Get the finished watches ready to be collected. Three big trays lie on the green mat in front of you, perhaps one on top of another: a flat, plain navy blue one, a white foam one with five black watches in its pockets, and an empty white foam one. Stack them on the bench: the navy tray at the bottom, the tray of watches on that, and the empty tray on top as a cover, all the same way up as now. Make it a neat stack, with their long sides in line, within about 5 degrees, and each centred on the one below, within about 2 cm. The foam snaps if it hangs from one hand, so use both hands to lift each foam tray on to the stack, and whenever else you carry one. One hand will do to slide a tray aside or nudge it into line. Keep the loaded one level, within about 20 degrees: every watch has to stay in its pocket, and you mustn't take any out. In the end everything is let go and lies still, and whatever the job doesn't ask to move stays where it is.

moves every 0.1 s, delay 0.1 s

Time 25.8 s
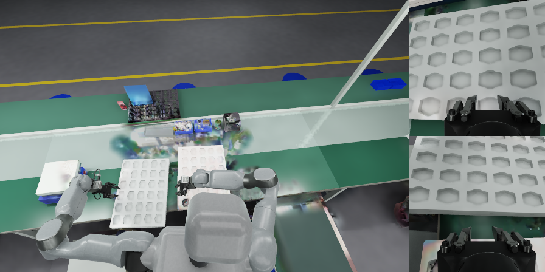C555 R462840378446584506496490599041e585737353 L376840373543589517505517402040e367730285

R473516496501499502500 L467516500e505523504
R488511498 L486509502
R497506499 L494503501
R501502501 L501499502
R501502501 L501499502
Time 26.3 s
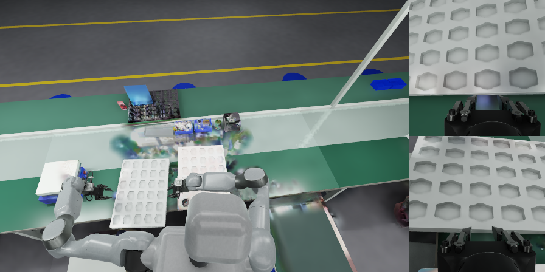C555 R453845376443582506495490599041e577741355 L364845372540590517504517401040e368737287

R501502501 L501499502
R501502501 L502499502
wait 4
R500508498 L501509500
R500516497500500501500 L500518499
R500524494 L500525497
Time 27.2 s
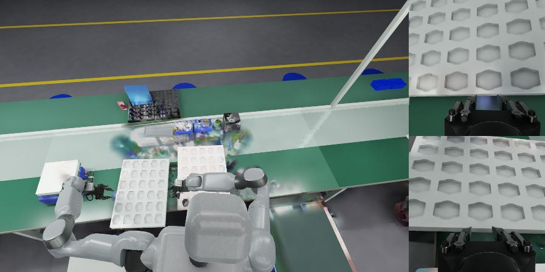C555 R453847376443582506495489599041e576742355 L365847373541590518504517402040e368738288

R500527494499501501500 L498527496
R500522495 L498523496
R501517496 L498517496
R496508498 L501508498
R492503498 L506503498
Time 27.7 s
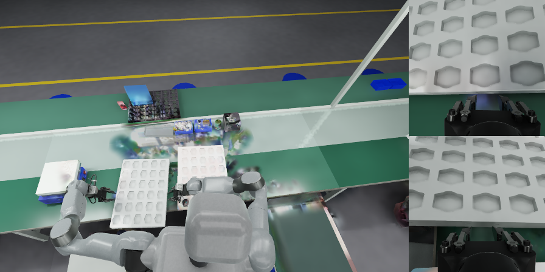C555 R453857375442581506496490599041e574748353 L365857373541590518504517402040e371744290

R490500499 L509501498
R490499500e496507498 L508501498
R492492499e500504498 L507496498
R493486499 L506490499
R493477499 L507483500
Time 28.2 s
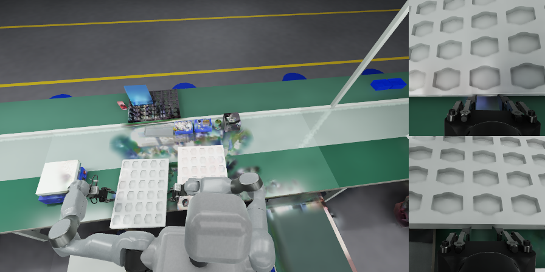C555 R451857374444582506496490599041e573749353 L366856372539590517505517402040e370743289

R493471500 L507478501
R493477501501499503500 L506485501
R494487500 L507496501
R495493499 L508501500
R494494498 L508501500
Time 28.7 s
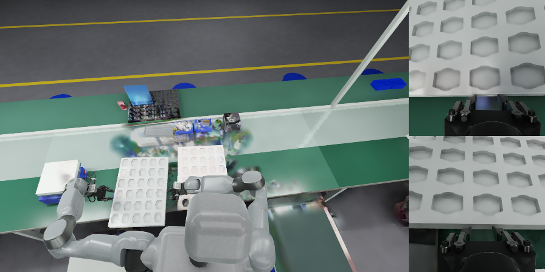C555 R451851374443582507496489599041e575746354 L366850372539590518505517402040e368738287

R494494499 L507501500
R494494499 L507501500
R494494499 L507501500
R494494499 L507501500
R494494499 L507501500
R494494499 L507500501
R494494499 L507500501
R494494499 L507500501
R494494499 L507500501
R494486499 L507492501
R494478499 L507484501
R498468500 L511476502
R503464502499500502500 L515472504
R515468507 L528475507
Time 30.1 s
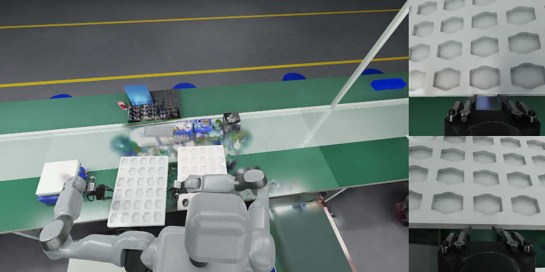C555 R452845374443582506496490599041e578743354 L367843372539591517505516401040e367734286

R525474511e524471501 L538481510
R540484515e531471497 L553489514
R549490517 L562494517500501498500
R556495518500499500500 L569497518
R558496518 L571499518501502498500
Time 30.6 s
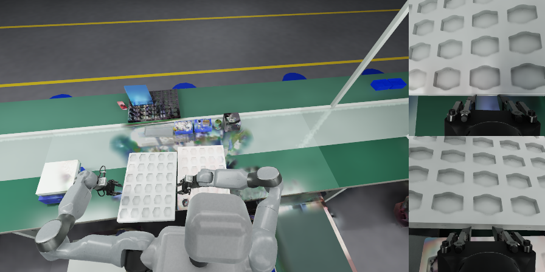C555 R470837380442582505495491599041e592732352 L385837377538591517507515401040e367732285

R558496520 L570498518501502498500
R558497519 L570498517501502498500e509532511
R557497519 L570497517501502497500e511536513
R557497519 L570498517501501497500
R557497519 L569498517
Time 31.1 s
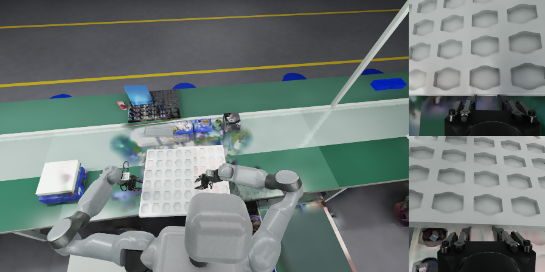C555 R500838388443582504494491599041e609725344 L415838386537591517507515401040e371744290

R557497519 L570497517501502497500
R557497519500500501500 L570497516501502497500
R556497519 L569497516
R556497519e518502483 L568497515e528534528
R555497518e515504485 L567497515e532533528
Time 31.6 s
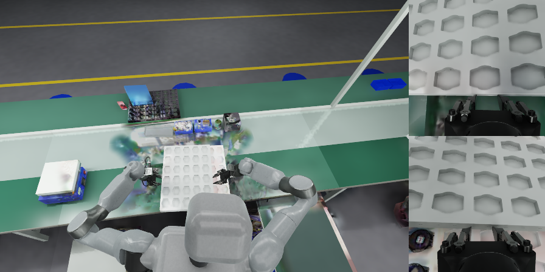C555 R530838397443582504494491599041e620722335 L445838394538591517507516402040e380759302

R547500516 L559500514
R539503514 L551502512500500498500
R523509508 L536510506
R513514504499499501500 L526514503
R501512499 L513513501
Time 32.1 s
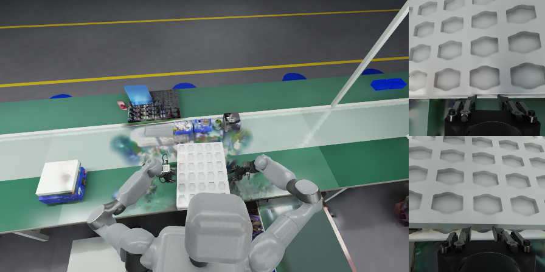C555 R552840404443582505495491599041e624724331 L467841400539590518508516402040e392770312

R495509499 L508510500
R494503498 L502505499
R497500498 L500502498
R503498499 L494501497
R508499500 L488501497e497502492
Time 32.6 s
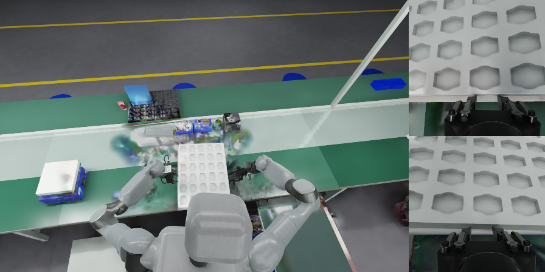C555 R553844404442582503493491599041e623726332 L469844400540590518507516402040e394772313

R508500501 L490501499e499503494
R507501501 L494501500
R503501500 L496502500
R503501500 L496502500
R503501500 L496502500
R503501500 L496501500
R502501500 L497501500
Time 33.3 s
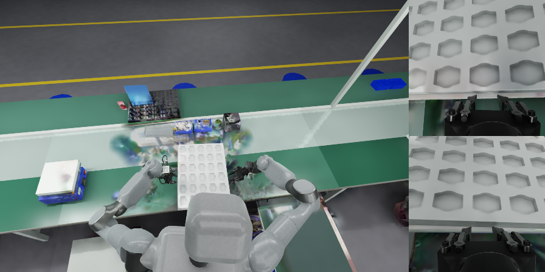C555 R555843404442581503493491599041e623726331 L467844400540590517507516401040e393772311

L497501501
L498501500
hold
hold
hold
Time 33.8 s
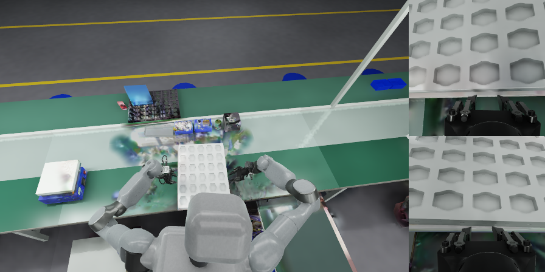C555 R555843404442581503493491599041e624726331 L466844400540590517507516401040e392771310

hold
R506486499 L495486499
R511473498 L490473497
R522459491501500500540 L481460488501500500540
R529454482501500501540 L476455477501501500540
R530462480501501501538 L478464475501501500538
R525472483501501500519 L485473478501501500520
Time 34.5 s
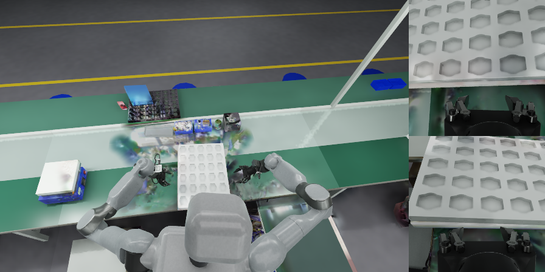C555 R564829399441581502493492599076e631719322 L457829393539590517507516402075e384764305

R512485490501500500508 L494488486500501500509
R504494498 L500495496
L503500499
L502500499
L502501499
L502501499
L502500499
hold
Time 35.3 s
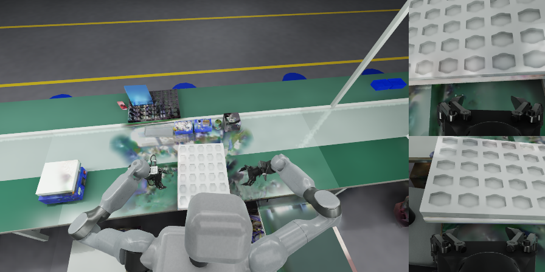C555 R569824395441581503493491599089e635717315 L454824389539590518507516402088e380760301

hold
hold
hold
hold
hold
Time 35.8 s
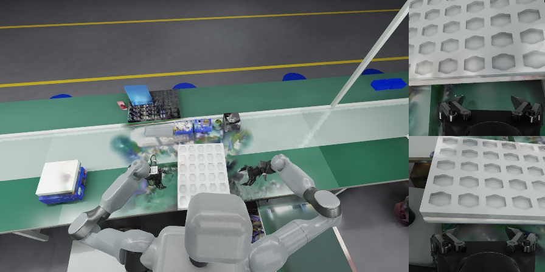C555 R569823395441581503493491599089e635717315 L454824389539590518507516402088e380760301

hold
hold
hold
hold
hold
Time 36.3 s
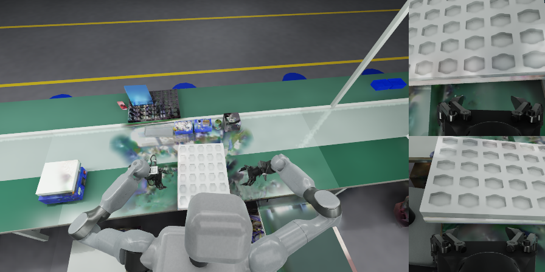C555 R569823395441581503493491599089e635717315 L454824389539590518507516402088e380760301

hold
hold
hold
hold
hold
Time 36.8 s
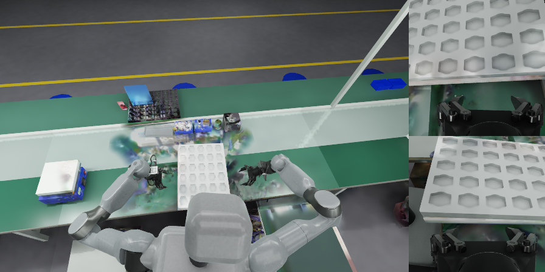C555 R569823395441581503493491599089e635717315 L454824389539590518507516402088e380760301

done
